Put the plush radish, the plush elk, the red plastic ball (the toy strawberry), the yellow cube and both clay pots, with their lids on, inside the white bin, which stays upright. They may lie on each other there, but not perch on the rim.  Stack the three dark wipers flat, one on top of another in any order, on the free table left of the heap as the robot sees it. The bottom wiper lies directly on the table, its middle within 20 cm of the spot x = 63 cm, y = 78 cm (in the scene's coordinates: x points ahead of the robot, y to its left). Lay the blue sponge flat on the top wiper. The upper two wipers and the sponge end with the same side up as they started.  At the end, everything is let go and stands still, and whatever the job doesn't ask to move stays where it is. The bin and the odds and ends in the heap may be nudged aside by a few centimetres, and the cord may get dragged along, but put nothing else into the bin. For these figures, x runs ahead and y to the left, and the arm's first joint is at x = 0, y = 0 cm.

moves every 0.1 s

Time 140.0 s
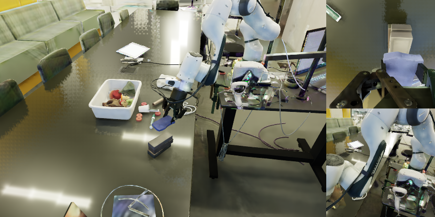C534 R507671465465590473568505427051e589548553

R488548476
R491545482
R495539483
R498534483
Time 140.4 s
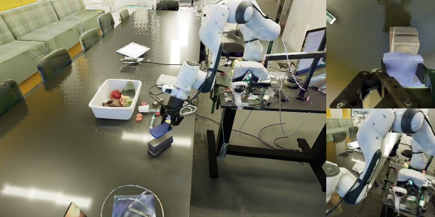C534 R504680464465590474568505426051e586556550

R500526483
R502521484
R502517485
R503515486
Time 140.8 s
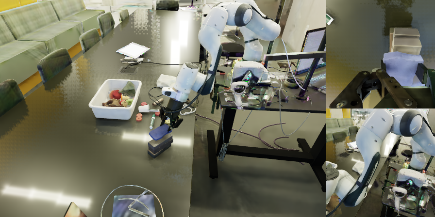C534 R503682463465590474568505426051e586559549

R503515486
R504515487
R503514488
R502511491
